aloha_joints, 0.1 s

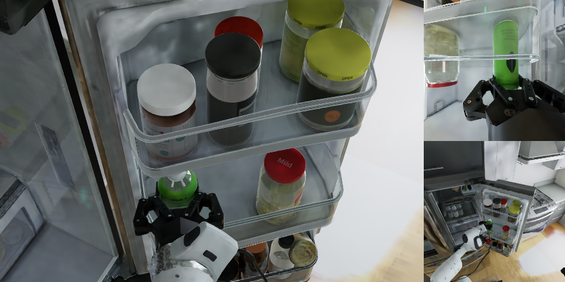R joints -64 -41 25 -144 -21 174 39, 453 -313 440, 56 -75 -35, 80 60 0, 58. Camera 128 88 1329, 30 -47 -83, -84 -54 0
[-1.114, -0.711, 0.436, -2.518, -0.360, 3.043, 0.675, 0.66]

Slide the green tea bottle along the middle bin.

[-1.114, -0.712, 0.436, -2.518, -0.359, 3.043, 0.675, 0.26]
